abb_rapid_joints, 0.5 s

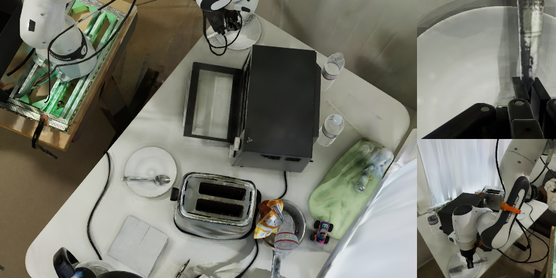R joints 18 31 17 -123 -23 152 6, 444 342 25, 0 0 -100, -75 66 0, 9. Camera 719 -508 1449, -12 28 -95, 92 38 0
MoveAbsJ [18.3,31.1,17.2,-123.0,-22.9,152.0,5.8], vmax, fine, tool0;
g_MoveTo 8.7;

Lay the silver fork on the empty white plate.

MoveAbsJ [18.3,31.4,17.2,-122.7,-22.9,152.3,5.8], vmax, fine, tool0;
g_MoveTo 24.9;
